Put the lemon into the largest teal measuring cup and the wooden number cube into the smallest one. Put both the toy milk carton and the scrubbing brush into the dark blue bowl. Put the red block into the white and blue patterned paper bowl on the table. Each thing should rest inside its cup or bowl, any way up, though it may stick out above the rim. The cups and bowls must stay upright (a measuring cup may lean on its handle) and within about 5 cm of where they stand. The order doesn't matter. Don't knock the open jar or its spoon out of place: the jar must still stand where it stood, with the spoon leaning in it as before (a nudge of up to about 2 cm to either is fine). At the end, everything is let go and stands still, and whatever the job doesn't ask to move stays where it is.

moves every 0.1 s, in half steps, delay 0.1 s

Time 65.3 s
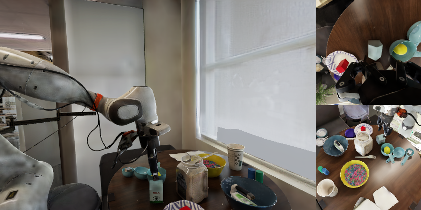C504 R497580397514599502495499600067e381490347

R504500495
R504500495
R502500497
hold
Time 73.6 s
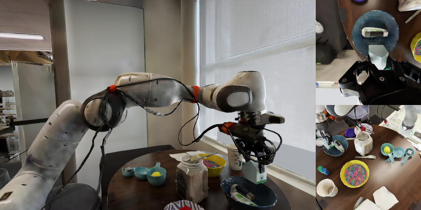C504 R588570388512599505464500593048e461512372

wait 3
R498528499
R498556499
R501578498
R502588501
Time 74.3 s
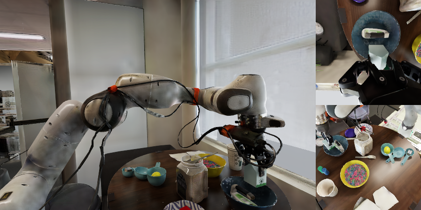C504 R588576387511599505465499594048e461512372

R498578503
R494564505
R492546507
R492532507
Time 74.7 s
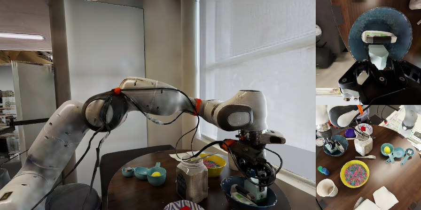C504 R588588386510599504466500594048e461512372

R494520508
R494512508502500494490
R495504506502498494490
R494498508
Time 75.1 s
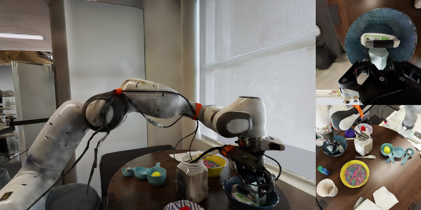C504 R587592386511599504466500594048e461512372

R494494508
R494490508
R494490508501498496516
R494492508501498496516
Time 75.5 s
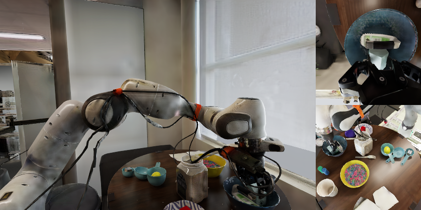C504 R587592386512599504466500594048e461512372

R494492508500500497516
R494496505501500498509
hold
R500504497
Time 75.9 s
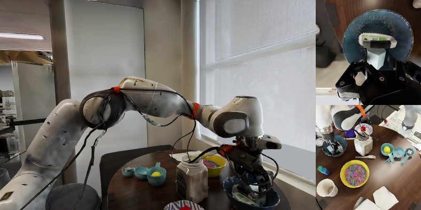C504 R587590388513599505465500594064e459510373

R501504496
R502504497
R504502498
R504500498
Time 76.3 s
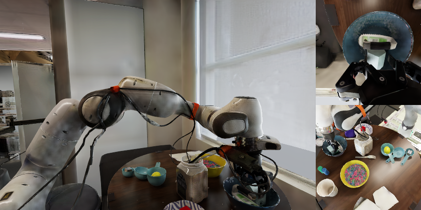C504 R586591387513599505465500594064e459510372

R506500499
R504482501
R504462501
R504432501
R500408500
R497388500
R496380499
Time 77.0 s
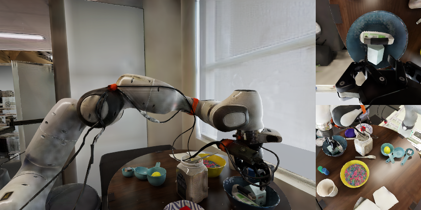C504 R587580387515599506465500594064e458509372

R496412499
R500450497
R501484496496502505500
R501504496496502505500
